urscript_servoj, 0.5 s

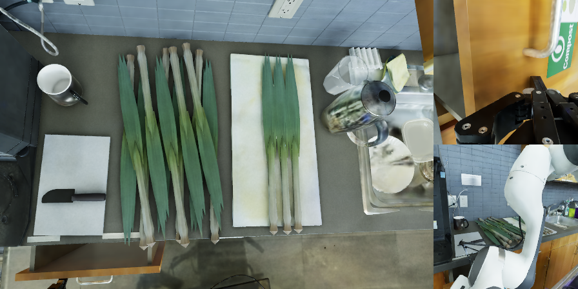R joints 50 43 21 -117 -88 124 58, 318 484 17, 71 -11 -70, -69 11 -71, 0. Camera 489 141 998, 15 -16 -97, -16 -98 14
servoj([0.8730, 0.7513, 0.3610, -2.0358, -1.5401, 2.1578, 1.0205])
rq_move(255)

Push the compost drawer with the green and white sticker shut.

servoj([0.7962, 0.7718, 0.3009, -1.9725, -1.5900, 2.2472, 0.9304])
rq_move(254)
